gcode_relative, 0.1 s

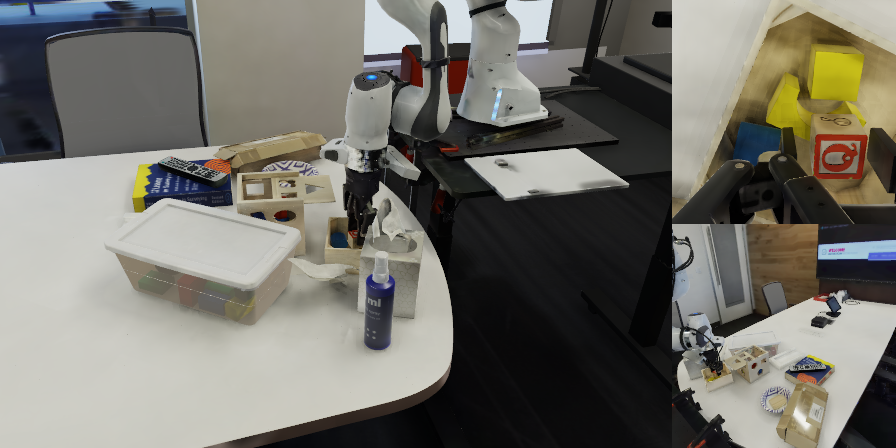R 405 261 59, 4 -1 -100, -11 99 -2, 49. Camera 746 1370 786, -22 -83 -52, -97 25 1

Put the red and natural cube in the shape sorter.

G91 G1 X0.1 Y0.0 Z0.4 A0.0 B0.0 C0.0 S48.8
